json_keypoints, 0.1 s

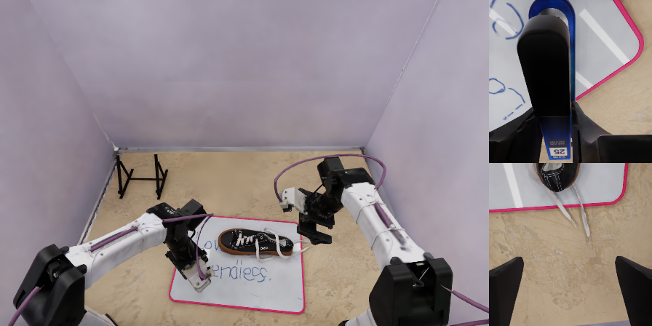R 293 -236 163, 5 36 -93, 99 -14 0, 89. L 217 141 83, -18 -16 -97, -69 72 1, 25. Camera -60 -42 876, 65 1 -76, 1 -100 -1
{"right": {"points": [286.7, -280.1, 274.7, 239.1, -228.6, 163.1, 346.9, -244.1, 163.2]}, "left": {"points": [238.6, 160.3, 199.2, 201.0, 157.3, 83.1, 232.6, 124.6, 82.6]}}

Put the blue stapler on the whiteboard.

{"right": {"points": [286.6, -280.0, 274.7, 239.0, -228.4, 163.2, 346.9, -243.9, 163.2]}, "left": {"points": [231.9, 138.6, 182.4, 202.5, 124.8, 66.4, 216.2, 110.3, 66.4]}}
